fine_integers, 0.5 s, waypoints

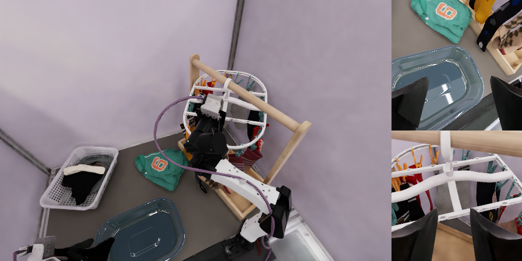R 344 -295 501, 63 -77 13, -77 -64 -2, 41. L 148 190 315, 80 -54 -25, -39 -80 46, 86. Camera -59 -41 916, 63 -26 -73, -38 -92 0
34446,-29481,50142,15664,-7654,17996,4086,14824,19022,31510,20781,-1043,13842,8620

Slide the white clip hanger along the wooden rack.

38388,-33235,50941,15437,-7546,17767,4020,14825,19022,31516,20779,-1043,13844,8620
